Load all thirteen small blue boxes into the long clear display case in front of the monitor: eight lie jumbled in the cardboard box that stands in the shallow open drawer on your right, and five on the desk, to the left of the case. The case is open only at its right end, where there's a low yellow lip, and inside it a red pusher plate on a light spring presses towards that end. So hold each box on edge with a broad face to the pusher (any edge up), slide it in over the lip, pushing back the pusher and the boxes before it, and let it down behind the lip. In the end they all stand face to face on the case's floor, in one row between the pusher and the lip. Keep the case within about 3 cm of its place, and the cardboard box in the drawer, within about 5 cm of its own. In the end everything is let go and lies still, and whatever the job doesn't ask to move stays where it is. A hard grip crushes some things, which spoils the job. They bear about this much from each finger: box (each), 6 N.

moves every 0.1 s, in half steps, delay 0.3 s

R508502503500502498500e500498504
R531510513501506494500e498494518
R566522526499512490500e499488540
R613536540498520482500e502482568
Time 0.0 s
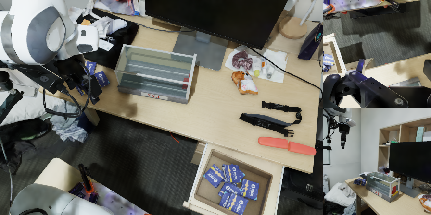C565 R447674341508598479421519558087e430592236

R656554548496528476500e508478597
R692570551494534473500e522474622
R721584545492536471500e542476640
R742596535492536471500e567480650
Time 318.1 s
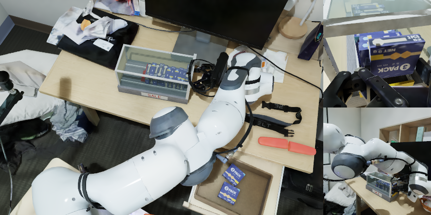C565 R528758410416541534538502592070e513677307

R500504496
R502504496
R502502498
hold
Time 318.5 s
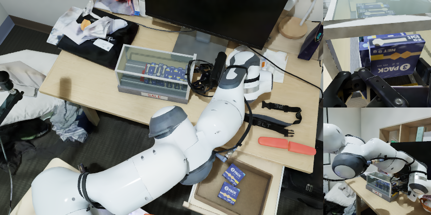C565 R526758409415542531535501594070e513678307

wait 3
R504508496
R506514497498502500500
R506520497500504500500
R506520499
R506518497
R508516495
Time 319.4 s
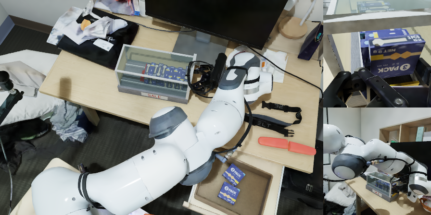C565 R527760409415542532535501594070e513679307

R508516495
R508510497
R508506501
R506502503
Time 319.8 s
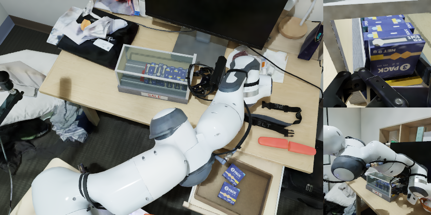C565 R527762407415541532535501594070e513680306

R506502505
R506502505
R506502505
R506502505
R506502505
R504502504
R504502504
R502502504
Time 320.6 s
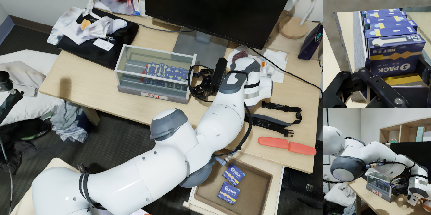C565 R527763407415541532536501593070e513680306

hold
hold
hold
hold
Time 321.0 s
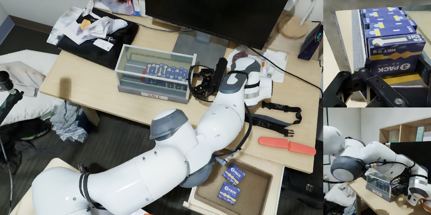C565 R528763407415542533536501593070e513680306

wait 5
R500500500500500500506
R504500500500500500506
R514496497500502500505
R527494494500506500500
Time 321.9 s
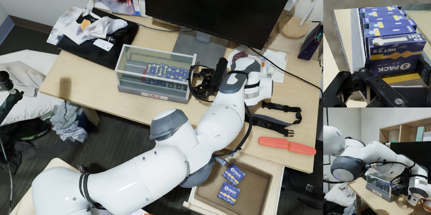C565 R528763407416542533537500593071e513680306

R550486482500512500500
R573478472500516500500
R586468459501512494512e521482472
R592460454503506488512
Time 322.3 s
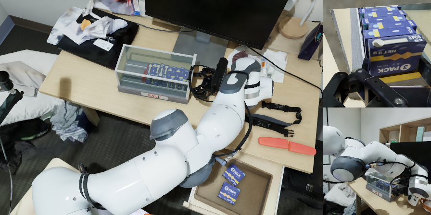C565 R529763407416543534537500593076e513680305

R582458457503500484509
R576456452502490474500
R573458448503482468500
R572458438503474462500
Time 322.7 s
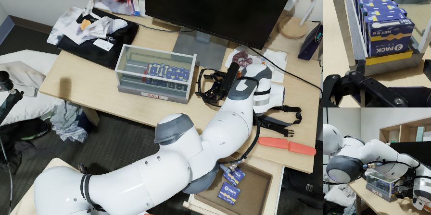C565 R541761402420545540543497590088e516679302

R572458430503470460500
R558464431503470466500
R542472431500470474500
R528480434500470478500
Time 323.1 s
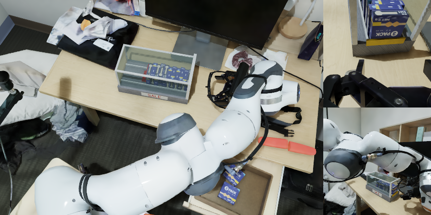C565 R553757397426556537537487592088e517674300

R522484436500470482500
R523486422502470476500
R528486406503470470500
R530488390505472464500
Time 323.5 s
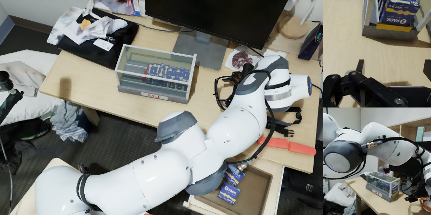C565 R561755390432567529521479596088e518668299

R524488380505474462500
R513490373503476462500
R503494368503476462500
R495498367503476462500e479352418
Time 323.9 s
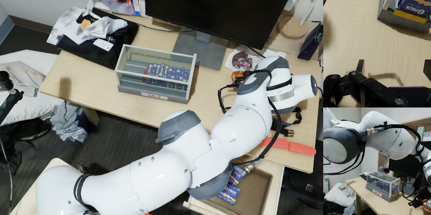C565 R567756382439575526506473596088e519660296

R491500369503476460500e473362421
R487498374505476460500
R484498380505476460500
R482496384505476460500
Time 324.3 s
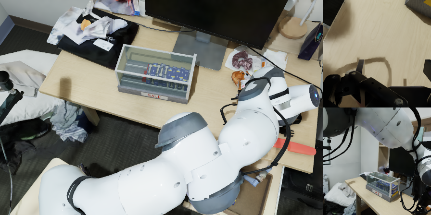C565 R573759365455586524489468594088e519642285

R484496388507476460500
R485498390507476460500
R487498392507476460500
R489500395508478459500
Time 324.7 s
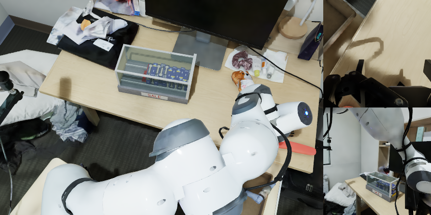C565 R574762349471592524472468590088e517630276

R491502399510478459500
R491506401510476459500e480464426
R494508403509476461500
R498514409509476461500
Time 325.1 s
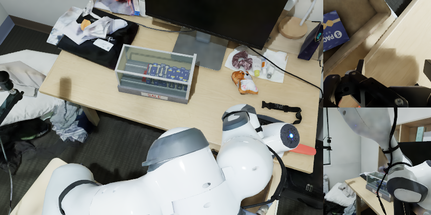C565 R575765336485595526459470586088e514624269

R503518414509478461500
R506530428511478461500
R509540445511480465500
R509540463510484473500
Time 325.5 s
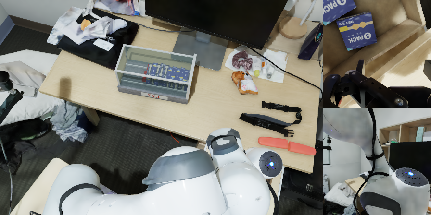C565 R575770319504595531442477579088e514623257

R514542481508488481500
R519540494505490486500
R520536502505492488500
R524532504503494490500
